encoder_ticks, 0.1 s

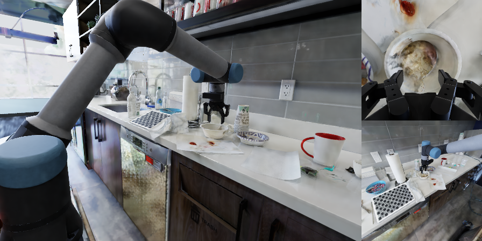R joints -179 -54 71 -113 -88 160, 749 151 91, 11 4 -99, -35 94 0, 60. Camera 18 -437 287, 62 75 -22, 77 -63 4
6,1429,2851,766,1050,3874,60

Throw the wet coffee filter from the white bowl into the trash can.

-13,1388,2973,614,1080,3859,60
